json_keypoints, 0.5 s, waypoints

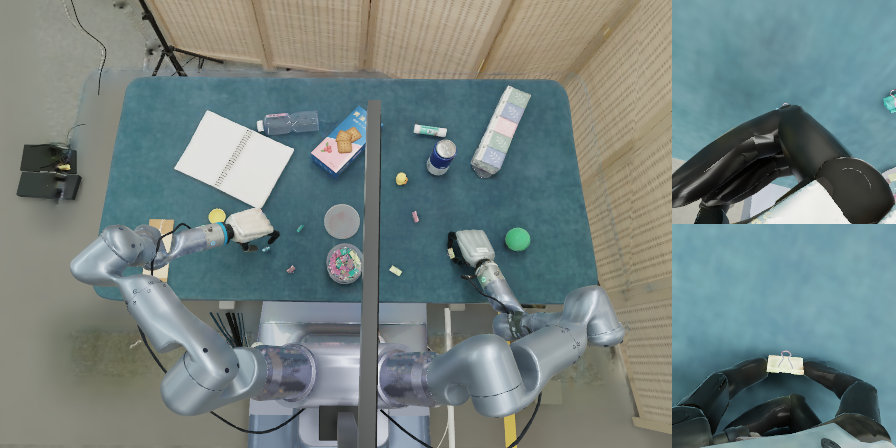R 316 -297 7, -10 29 -95, 94 33 0, 26, tips -1 104 106, -21 128 132, -26 79 87, -42 75 79, -59 69 77. L 313 226 59, -29 -13 -95, 43 -90 -1, 30, tips 2 91 119, 21 120 145, 30 69 105, 44 68 91, 58 62 77. Camera 23 19 1207, 29 1 -96, 3 -100 0
{"right": {"points": [328.4, -332.2, 121.2, 294.9, -304.8, 7.0, 338.1, -289.6, 7.1], "thumb": [-1.2, 104.2, 106.2], "index": [-20.8, 128.2, 131.6], "middle": [-25.9, 78.5, 86.7], "ring": [-41.6, 74.6, 78.7], "little": [-58.7, 68.6, 77.4]}, "left": {"points": [347.1, 241.3, 173.3, 323.7, 203.2, 59.1, 301.9, 248.4, 59.5], "thumb": [2.4, 90.6, 118.5], "index": [21.2, 120.3, 144.9], "middle": [29.7, 68.9, 105.4], "ring": [44.0, 67.9, 90.9], "little": [58.1, 62.2, 76.7]}}

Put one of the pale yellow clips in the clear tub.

{"right": {"points": [326.6, -325.8, 138.9, 304.7, -293.8, 24.9, 323.6, -287.1, 24.9]}, "left": {"points": [347.4, 241.2, 173.4, 323.6, 203.9, 59.3, 302.5, 247.7, 59.7]}}
